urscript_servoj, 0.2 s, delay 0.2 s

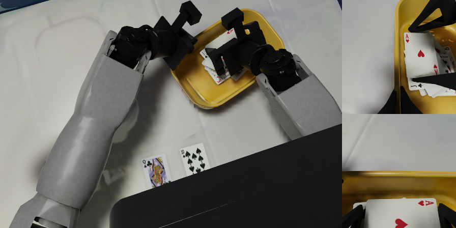R joints 16 -16 7 111 -11 -45 6, 494 -192 35, 70 22 -68, 29 -96 -2, 89. L joints 18 18 -43 -92 1 42 45, 509 -115 60, 12 -71 -69, -95 -28 12, 4. Camera 158 54 990, 21 -7 -97, -32 -95 0
servoj([0.2866, -0.2871, 0.1269, 1.9382, -0.1874, -0.7834, 0.0985]) # right
rq_move(2) # right
servoj([0.3205, 0.3198, -0.7563, -1.5991, 0.0130, 0.7248, 0.7906]) # left
rq_move(243) # left

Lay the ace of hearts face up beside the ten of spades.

servoj([0.2864, -0.2879, 0.1330, 1.9368, -0.1802, -0.7811, 0.0926]) # right
rq_move(15) # right
rq_move(255) # left
